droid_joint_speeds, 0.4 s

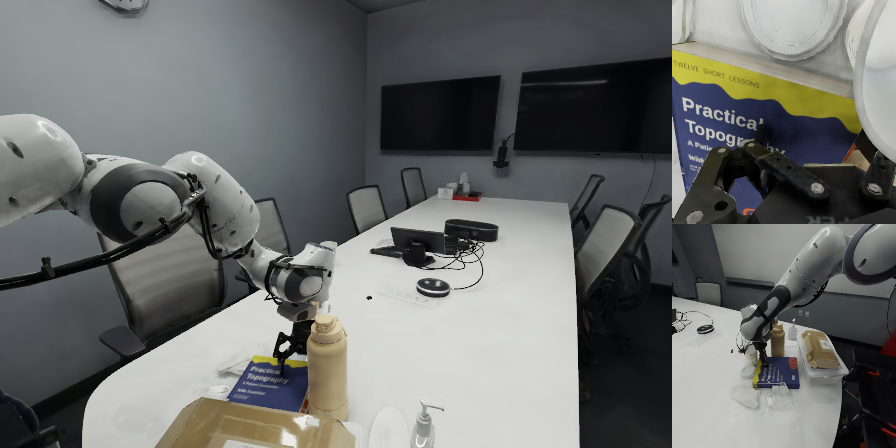R joints -8 69 2 -70 -2 125 138, 653 -56 36, -24 6 -97, 56 -81 -19, 88. Camera 111 -532 638, 81 53 -26, 55 -84 -1

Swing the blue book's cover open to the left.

[0.00, -0.01, 0.00, -0.01, 0.00, 0.00, 0.00, 0.00]
